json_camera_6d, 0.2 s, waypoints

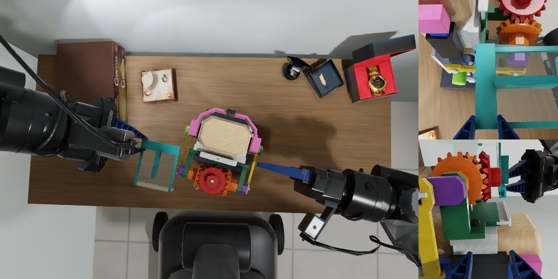R 109 51 563, -96 -27 5, -4 -6 -100, 31. L -131 7 539, 66 16 74, -20 98 -3, 17. Camera 858, -4 -6 -100
{"right": {"position": [0.109, 0.051, 0.563], "rotation": [-0.268, 0.962, -0.044, -0.038, -0.057, -0.998], "gripper": 0.031}, "left": {"position": [-0.131, 0.007, 0.539], "rotation": [0.729, 0.128, -0.673, -0.199, 0.980, -0.030], "gripper": 0.017}}

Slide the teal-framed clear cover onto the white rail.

{"right": {"position": [0.110, 0.051, 0.564], "rotation": [-0.267, 0.963, -0.044, -0.038, -0.056, -0.998], "gripper": 0.032}, "left": {"position": [-0.117, 0.004, 0.539], "rotation": [0.715, 0.151, -0.683, -0.232, 0.972, -0.028], "gripper": 0.002}}
